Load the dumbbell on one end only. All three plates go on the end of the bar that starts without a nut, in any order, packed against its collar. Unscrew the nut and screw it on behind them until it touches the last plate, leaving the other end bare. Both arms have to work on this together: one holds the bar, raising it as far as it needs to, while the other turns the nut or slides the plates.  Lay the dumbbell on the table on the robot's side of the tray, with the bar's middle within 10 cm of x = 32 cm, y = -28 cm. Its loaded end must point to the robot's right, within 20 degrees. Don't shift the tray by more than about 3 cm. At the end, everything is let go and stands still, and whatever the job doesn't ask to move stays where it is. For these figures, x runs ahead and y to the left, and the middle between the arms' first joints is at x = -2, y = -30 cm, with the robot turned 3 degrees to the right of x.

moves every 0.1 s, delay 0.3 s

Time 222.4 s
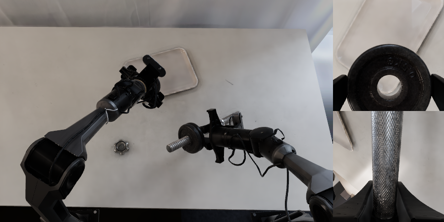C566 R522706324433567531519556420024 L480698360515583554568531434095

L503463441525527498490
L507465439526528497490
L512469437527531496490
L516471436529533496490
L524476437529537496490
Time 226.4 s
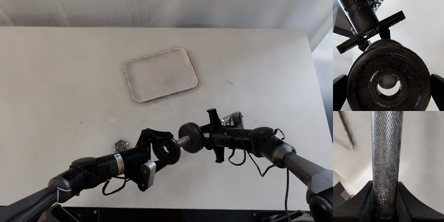C566 R522706325433567532519556420024 L500689307582545535481580443095

R498498497 L508502500499512493490
R496498496 L508502499499511493490
R496498496 L505502498500508496490
R498498498 L502501498500505498490
L501500498
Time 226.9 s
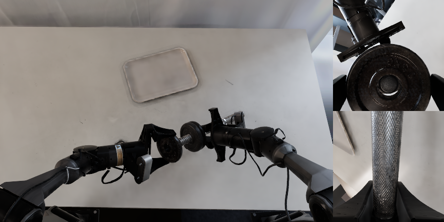C566 R523706325434568532518556419024 L503690309591537520480580443095

L500499498
hold
L500500498
hold
hold
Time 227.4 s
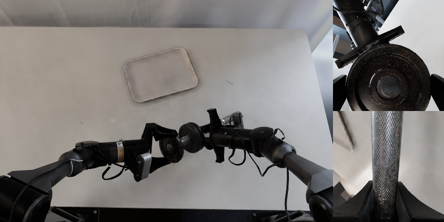C566 R522706325433567531519556420024 L503691308592536517479580444095

hold
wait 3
L507505504
L514509509
L519511514
L521512517
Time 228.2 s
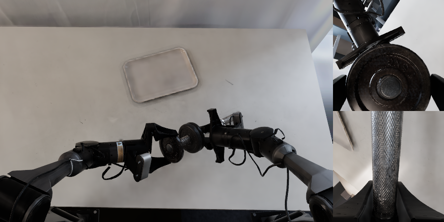C566 R522706325433567531519556419024 L503691308592535516479580444095

L521513517
L521513517501500500490
L518511515
L514508512
L508505508
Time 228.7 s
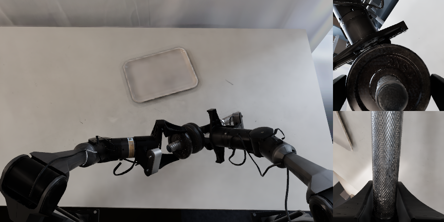C566 R522706324433567531519556420024 L511695313592535515479580443095

L504502505
L502501503
L502501502
L502501502
L502501502
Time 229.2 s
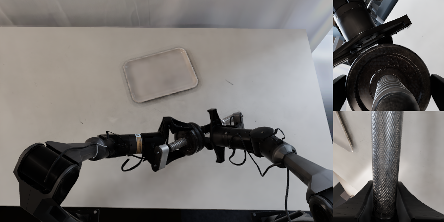C566 R522706325433567531519556419024 L515698316593534515479580444095

L501501502
L501501502
hold
R499500499
R498500498
R498500498
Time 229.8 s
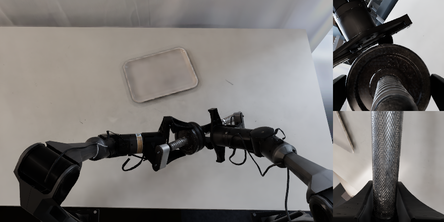C566 R523706325433567532518556419024 L515698316592535516479580444095

R498500498
R498500498 L500501500500500500514
R498500498 L500501500500500500505
R498500498
L498501500
L497501501
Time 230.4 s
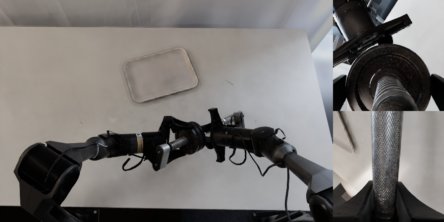C566 R522706325433567532518556420024 L516698316593535515479581445099

L498501501
L495499498
L493498495
L480490486
L467482477
L457475469
R502501501 L453472463
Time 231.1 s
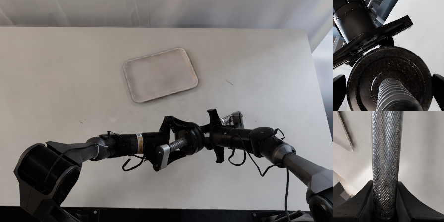C566 R522706325433567531519556420024 L514697315592535516479581445099

R502500502 L452484469497484503500
R501498503 L452496477495468506500
R501497505 L448510496488456506500
R501497505 L441519513480450503500
R501497505 L439529523472451501500
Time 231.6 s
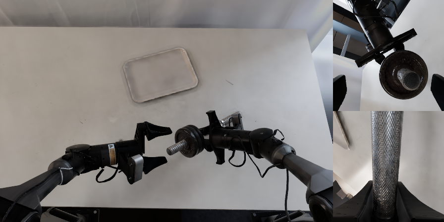C566 R522707323433568530522557421024 L497682305590531530490583446100

R501497505 L440536525467453500500
R501497505499503501490 L446542523462456501500
R501497505499503501490 L452543520461459502500
R501497505500503501490 L459543516460461502500
R501497505500503501490 L464546513459463503500
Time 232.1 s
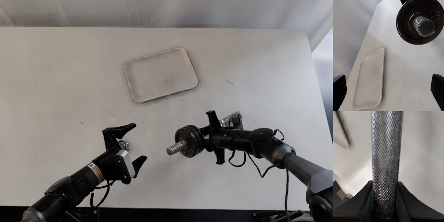C566 R522707323433568530522557421024 L475688314557548567532562428100

R501497505499503501490 L469550509457464504500
R501496505499503502490 L472551505456465504500
R500496505499503502490 L477552500455466504500
R500496505500503501490 L480552496455467503500
R500496505499503502490 L485545491461473503500
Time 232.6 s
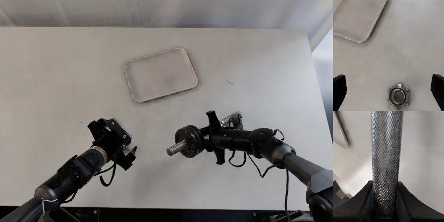C566 R522707323433568530522557421024 L464702322524581553571523433100

R501496505499503502490 L489538488467479503500
R501496505499503502490 L492525487478488503500
R500496505499503502490 L493515487487495503500
R500496505499503502490 L493509488492499503500
R501496505499503502490 L493507489494501503500
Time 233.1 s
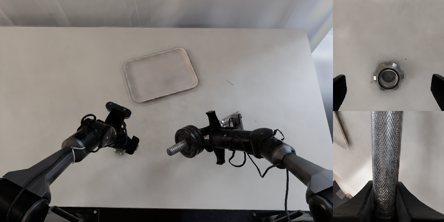C566 R522707323433568530522557421024 L460717323510598518592498460100

R501496505499503502490 L493507489494501504500
R500496505499503502490 L493507489494501504500
R500496505499503502490 L494506491496501503500
R501496505499503502490 L495504494498501502500
R501496505499503502490 L497503496
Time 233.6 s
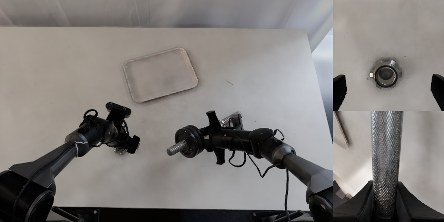C566 R522707323433568530522557421024 L460718322509599514592497462100

R500496505499503502490 L497502497
R500496505499503502490 L498501498
R501496505499503502490 L499501498
R501496505499503502490
R500496505499503502490
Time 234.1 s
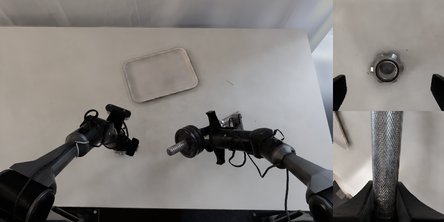C566 R522707323433568530522557421024 L459719321508599512592497461100

R500496505499503502490
R501496505499503502490
R501496505499503502490
R500496505499503502490 L500511502500500500476
R500496505499503502490 L500522504500499500475
R501496505499503502490 L500531504500499500487
